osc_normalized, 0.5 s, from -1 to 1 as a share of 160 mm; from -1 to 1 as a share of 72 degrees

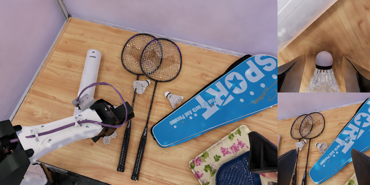R 256 -243 381, 97 16 -17, 9 -93 -36, 87. L 237 192 23, 18 48 -86, 86 -50 -10, 59. Camera 145 6 745, 36 10 -93, 28 -96 0

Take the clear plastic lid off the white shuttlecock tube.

[0.000, 0.000, 0.000, 0.000, 0.000, 0.000, -1.00, 0.002, -0.011, 0.029, -0.007, -0.001, 0.000, -1.00]
